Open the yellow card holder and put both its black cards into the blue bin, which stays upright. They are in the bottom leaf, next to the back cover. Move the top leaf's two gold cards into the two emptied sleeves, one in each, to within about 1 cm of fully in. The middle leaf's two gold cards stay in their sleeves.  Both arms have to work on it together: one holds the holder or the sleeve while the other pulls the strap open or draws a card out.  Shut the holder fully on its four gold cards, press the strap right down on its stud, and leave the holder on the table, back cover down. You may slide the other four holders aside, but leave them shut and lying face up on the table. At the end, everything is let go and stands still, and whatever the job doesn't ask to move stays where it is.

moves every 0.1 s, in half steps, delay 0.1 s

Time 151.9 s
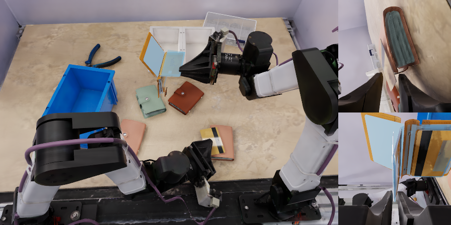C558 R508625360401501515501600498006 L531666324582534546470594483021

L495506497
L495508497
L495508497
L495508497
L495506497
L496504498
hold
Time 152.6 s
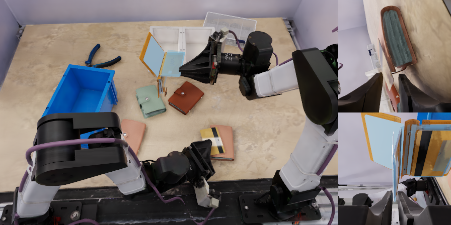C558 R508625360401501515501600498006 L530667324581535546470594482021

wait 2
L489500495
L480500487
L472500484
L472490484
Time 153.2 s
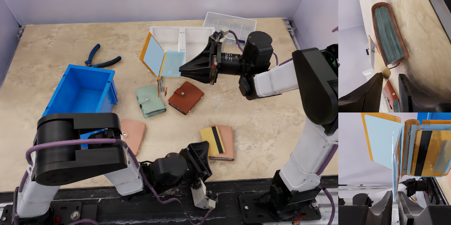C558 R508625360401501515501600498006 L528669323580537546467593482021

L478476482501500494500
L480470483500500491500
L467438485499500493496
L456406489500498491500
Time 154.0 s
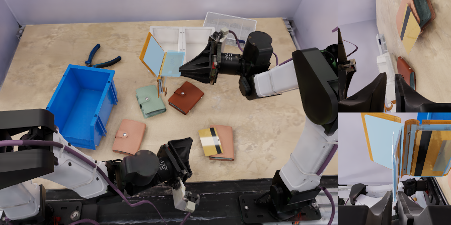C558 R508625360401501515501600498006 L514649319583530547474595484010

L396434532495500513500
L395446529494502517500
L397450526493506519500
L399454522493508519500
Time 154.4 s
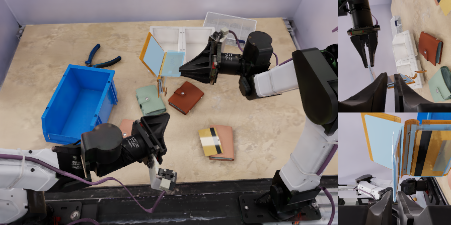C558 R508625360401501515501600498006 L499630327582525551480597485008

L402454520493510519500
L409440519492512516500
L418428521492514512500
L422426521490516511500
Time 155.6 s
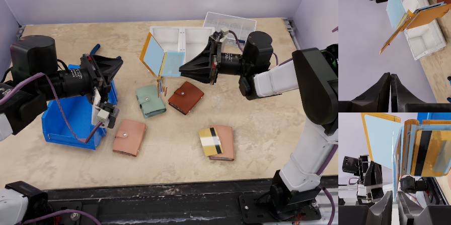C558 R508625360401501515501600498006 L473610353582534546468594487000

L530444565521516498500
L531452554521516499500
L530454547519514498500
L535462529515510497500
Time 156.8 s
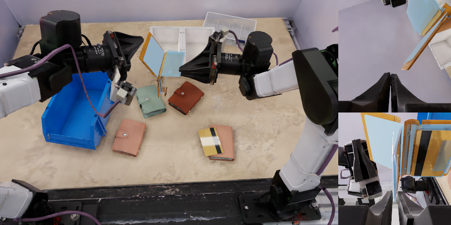C558 R508625360401501515501600498006 L485606366586531541466594502000

L515482501
L510482503
L505482503
L504482502
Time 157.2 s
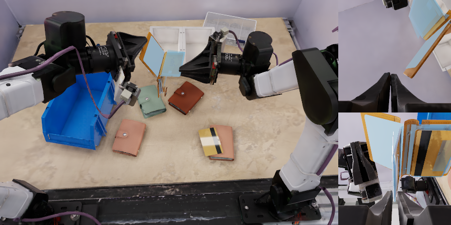C558 R508625360401501515501600498006 L487606365586530541466594503000

L504484502
L504484500
L504484500
L504484500
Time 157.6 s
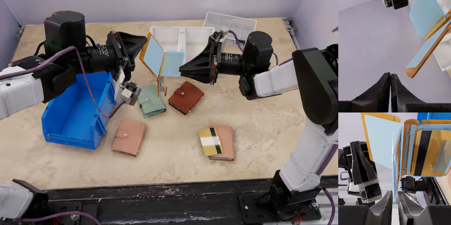C558 R508625360401501515501600498006 L487605366586530542466594502000

L502488501
L500494500
hold
hold
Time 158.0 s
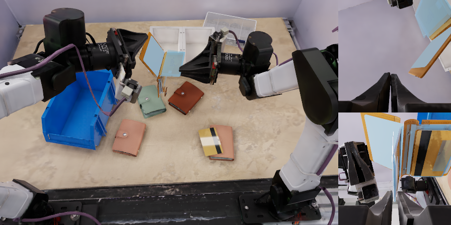C558 R508625360401501515501600498006 L488603366586528542468595502000

hold
L505518498
L511536497
L513550496
L511566497
L498570499496498500500
L488560501
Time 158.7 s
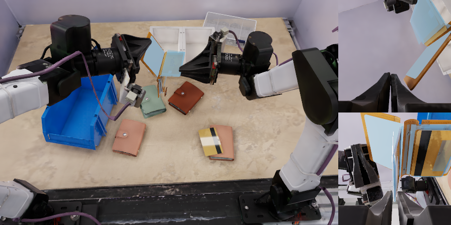C558 R508625360401501515501600498006 L490608365586529541468595502000

L479552502500498496500
L472554502498498495500
L469568500492500489500
L472574497489502483500
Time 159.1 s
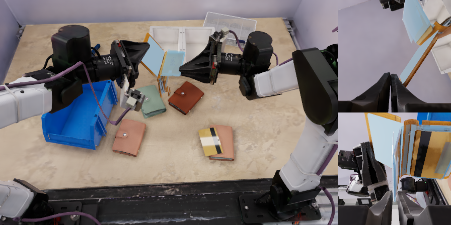C558 R508625360401501515501600498006 L487612366586525544470595504000

L488572494489504478500
L497556492493504474500
L513536488498504472500
L518522487500504473500
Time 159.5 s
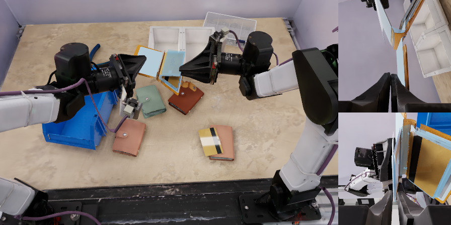C558 R508625360401501515501600498006 L485623367588521543478597498000

L516510486502504479500
L520504483502504483514
L520504483501504485507
L518512482499502488506
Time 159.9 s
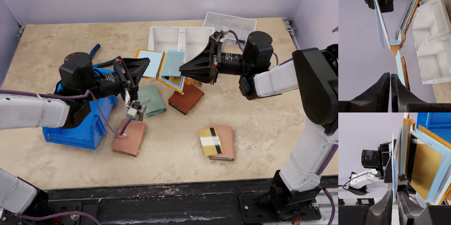C558 R508625360401501515501600498006 L488624366590512543488599499006

L509520487496500494500
L514516482496502494500
L519510481496504494505
R497500496 L525512477497506492505
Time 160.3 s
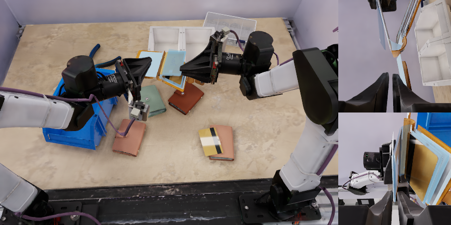C558 R508625361401501516501600498006 L489625367589509545491600498005

R496500495 L529514474496508494500
R496500495 L527512473498510495500
R495500493 L524506470500512496500
R496500495 L515504474502510496500
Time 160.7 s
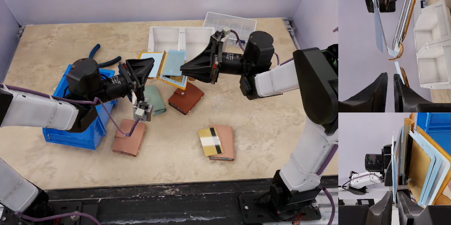C558 R508625360401501516501600498006 L491626366589507545494600497008

L500510487
L497514489
L497518489
L496520491
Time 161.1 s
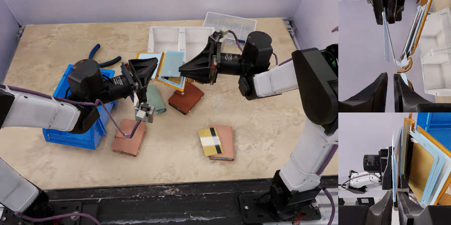C558 R507625360401501515501600498006 L493624365590504543496600499008

L497518492
L497510496
L499506497
L498506499
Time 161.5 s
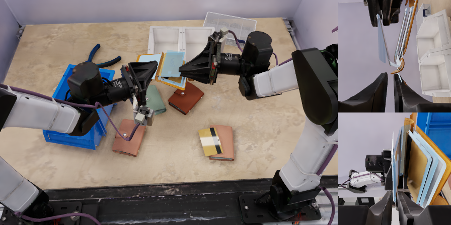C558 R507625360401501514501600498006 L493626364591505542495600498008

L501506498
L500506500
L500506500
L500506500
L500506500
L500506500
L497506501
L500506500
L500506500
L500504500
L500504500
L500504500
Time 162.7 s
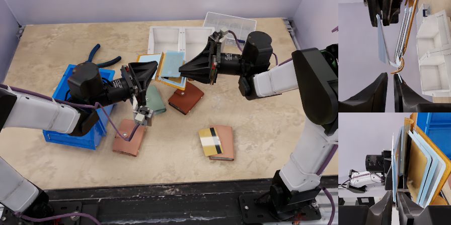C558 R507625360401501514501600498006 L493626364591505542495600498008

hold
hold
hold
hold
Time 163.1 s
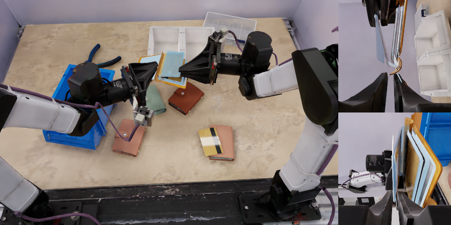C558 R507625360401501514501600498006 L493627364591506542495600497008

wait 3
L503496499
L507494499
L510492498
L512492499
L513492500
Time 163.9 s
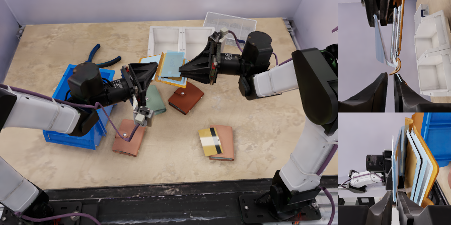C558 R507625360401501514501600498006 L493627364591506542495600497008

L516490499
L517490497
L519490498
L520490497
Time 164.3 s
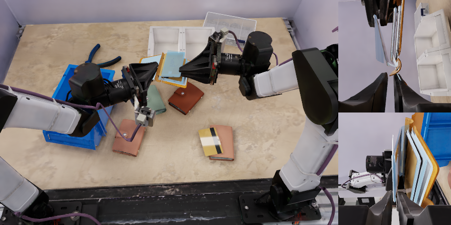C558 R508625360401501514501600497006 L493627364590506543495600497008

L521490498
L521490498
L520490497
L517492497
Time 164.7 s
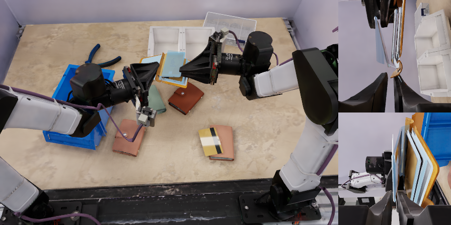C558 R508625360401501514501600497006 L494627364590506543495600497008

L516492499
L516492499
L513492500
L506494501
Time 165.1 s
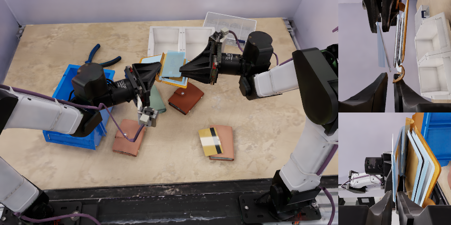C558 R508625360401501514501600498006 L495626363591506542495600497008

L500496504
hold
hold
hold
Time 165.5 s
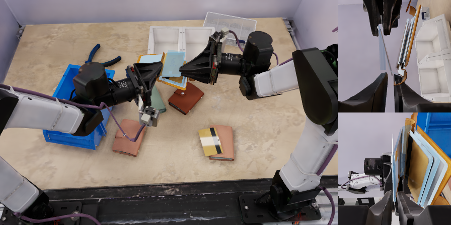C558 R508625360401501515501600498006 L496626363591506542495600497008

hold
L500496500
L502496501
L503494499
L504494500
L504494500
L503494499
L503496499
L503496499
L503496499
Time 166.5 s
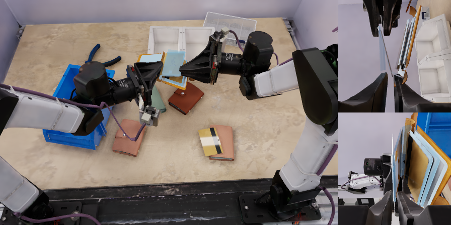C558 R508625360401501515501600498006 L496626364591506542495600497008

L503496499
L503496499
L501496498
L501496498
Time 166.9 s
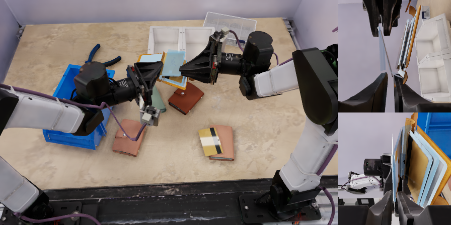C558 R508625360401501515501600498006 L496626364590506542494600497008

L501496498
L501496498
L501496498
L501496498
L501496498
L501496498
L501496498
L501496498
L501496498
L501496498
L501496498
L501496498
L501496498
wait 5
L501496498500500500493
L501496498500500500493
L501494498
L500492500
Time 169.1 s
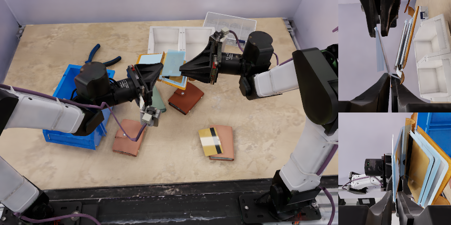C558 R508625360401501515501600497006 L497626363590507542494600496001

L500494500
L500492500
L500494500
L500494500
L500494500
L500494500
L500494500
L500494500
L499494502
L499494502
L499496502
L499496502
L499496502
L499496502
L499496502
L499496502
L499496502
L499496502
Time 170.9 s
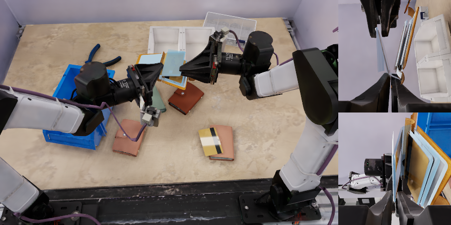C558 R508625360401501515501600498006 L497626363590507542494600496001

L499496502
L499496502
L499496502
L499496502
L497498501
L495498502
L490500502
L487500503
L485502503502500496500
L484502501
L481504502
L479506502
L476510503
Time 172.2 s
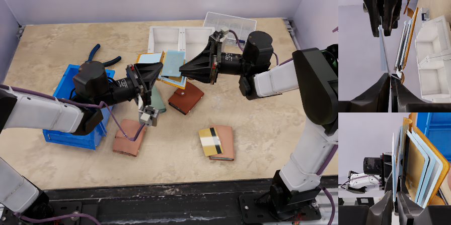C558 R508625360401501515501600499006 L496626363591506541495600497001

L475512505
L475514505
L477516506498494499500
L478516507498494499500
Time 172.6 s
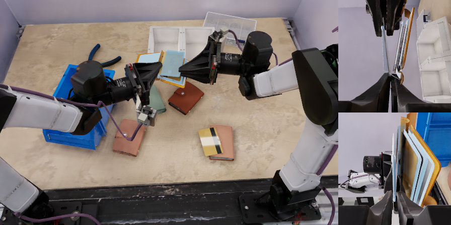C558 R507625360401501514501600499006 L496625363592505539496600497000

R504500502 L478518507498494499500
L478518507498492499500
L478518507498492499500
L480518508497492501500
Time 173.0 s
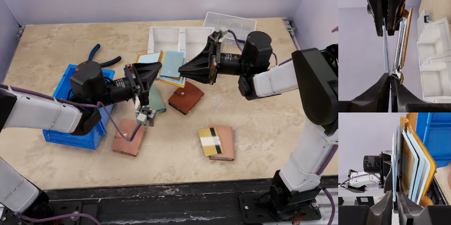C558 R507625359401501514501600499006 L495625363592504539497600498000

R504500502 L484518510496494503500
R505500503 L486518511496494503500
R505500503 L488518510496494503500
R505500503 L488516510497494505500
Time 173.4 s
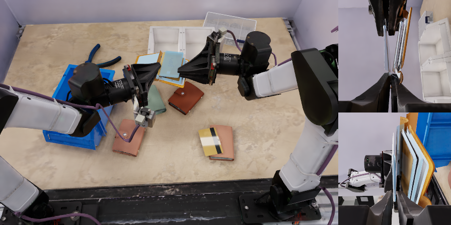C558 R507625359401501513501600499006 L495625362592502538498600498000

R505500503 L488518510497492505500
R505500503 L488518510497492505500
R505500503497502501505 L488516510497492505500
R505500503 L488516510497492505500
R505500503 L488516510495492504500
R505500503 L488518510495492504500
R505500503 L488516510495492504500
R505500503 L488516510495494504500
R505500503 L488516510495494504500
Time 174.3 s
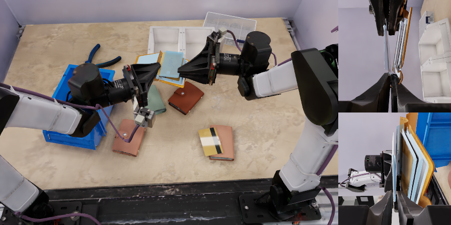C558 R507625359401501513501600499006 L495625362592502538499600498000

R505500503 L490516511495494504500
R505500503 L491516509495494504500
R504502502 L494516508495494504500
R504502502 L494516508495494504500
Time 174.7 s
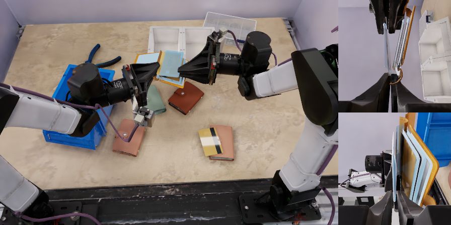C558 R507625359401501514501600498006 L494625362592502539499600499000

L495516506495494504500
L495516504495496504500
L495516504495496504500
L496516503495496504500
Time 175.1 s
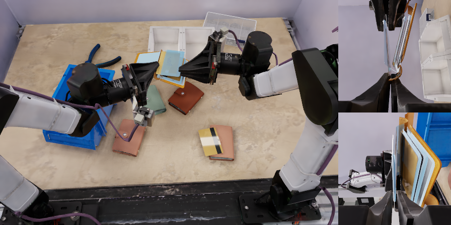C558 R507625360401501515501600498006 L494625363592502540498600499000

L499516502495498504500
R497502496 L500516500495500504500
R496500495 L501514498494500504500
R496500495 L502514496495502502500
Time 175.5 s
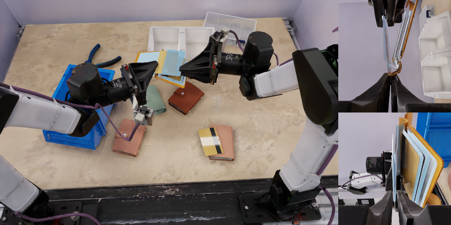C558 R508625360401501516501600498006 L493625364591502542498600499000

R496500495 L505512496
R496498495 L505510494
R496498495 L505510494
R496496494 L505508494
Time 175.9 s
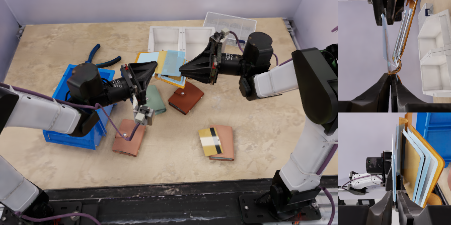C558 R508626360401501516501600497006 L493626364591503542497600498000

R497496496 L505508494
R499496497 L505508494
R499496497 L505508494
R499496497 L505508494
R499496497 L505508494
R499496497 L505508494
R499496497 L505508496
R499496497 L505508496
L505508496
R499498497503498499490 L505506496
L504506497
L504506497
L502504496
L502502496
R499496497 L502500496
R498496499
R500494500
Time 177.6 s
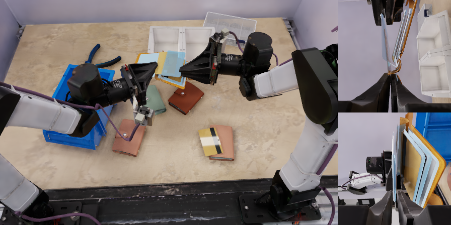C558 R508626360401502515501600497006 L493626364591503542498600498000

R500494500
R500494500
R500494500
R499494502
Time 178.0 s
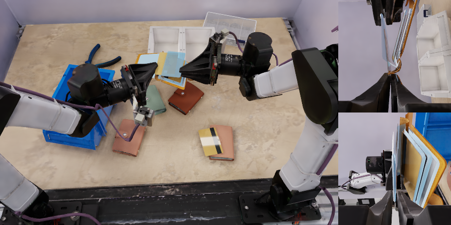C558 R508626360401502515501600497006 L493626364591504542497600497000

R499494502
R499494502 L503496499
R499492502 L503496499
R499494502 L503496499
R499494502
R500494500 L499494502502500501514
R500494500 L499492502502500501507
R500494500 L499490502502500501509
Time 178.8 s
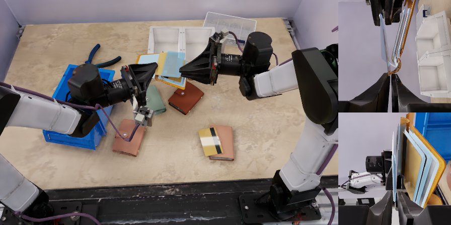C558 R508626360401502515501600497006 L493627364591504542497600497001

R500496504 L499484502
R499496506 L499480502
R499498506 L499478502505498498500
R499498506 L499480502505498498500
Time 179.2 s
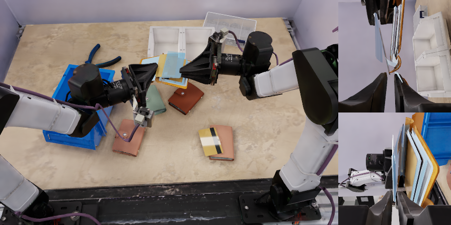C558 R508626359401502513501600498006 L493628364591506541496600495009

R499498506 L501480503505498498500
R499498506 L498480504505498498500
R499498506 L498480504505498498500
R500500504 L497480505505498498500
